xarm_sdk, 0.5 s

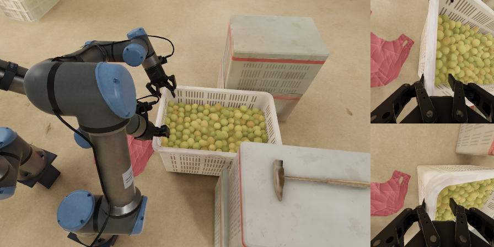R 579 -124 286, -4 -47 -88, 52 -76 39, 57. L 385 -232 289, 46 -14 -88, 52 -76 39, 57. Camera 42 -585 1073, 48 32 -82, 56 -83 0
right.set_servo_cartesian([578.6, -123.5, 285.6, 156.1, 15.9, 27.3])
right.set_gripper_position(552)
left.set_servo_cartesian([384.7, -232.0, 288.8, 155.9, -16.1, 41.4])
left.set_gripper_position(554)

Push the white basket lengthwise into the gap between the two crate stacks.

right.set_servo_cartesian([578.3, -123.9, 285.1, 156.2, 15.9, 27.4])
right.set_gripper_position(547)
left.set_servo_cartesian([383.8, -231.2, 287.3, 155.9, -16.1, 41.4])
left.set_gripper_position(545)
